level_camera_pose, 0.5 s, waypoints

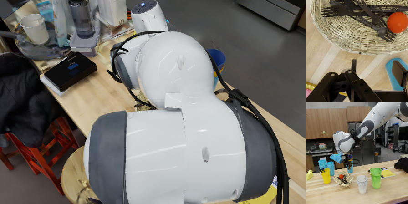R 56 681 604, 25 97 4, 28 -11 95, 60. Camera 813, -1 78 62, 100 1 0
R514670401525597504528489595060

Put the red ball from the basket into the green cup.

R510676420503600506548493587060
